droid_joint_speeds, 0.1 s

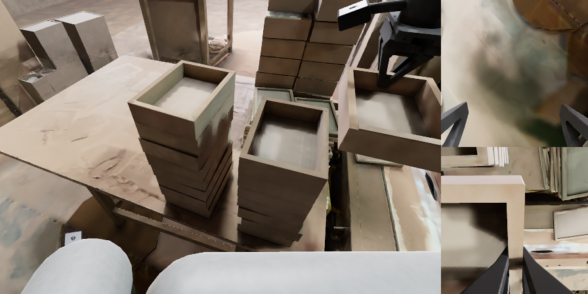R joints -91 71 -63 -124 7 66 -94, 409 -225 342, 1 0 -100, 93 -36 0, 10. L joints 45 15 34 -128 -2 67 -1, 219 470 -151, 15 50 -85, 37 -83 -43, 89. Torso joints 581. Base. Camera 63 61 531, 70 0 -72, 0 -100 0

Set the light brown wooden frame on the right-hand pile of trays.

[-0.13, -0.77, -0.04, -0.10, 0.00, 0.90, 0.00, 1.00, 0.00, 0.00, 0.00, 0.00, 0.00, 0.00, 0.00, 0.01, 0.000, 0.000, 0.000, 0.00]
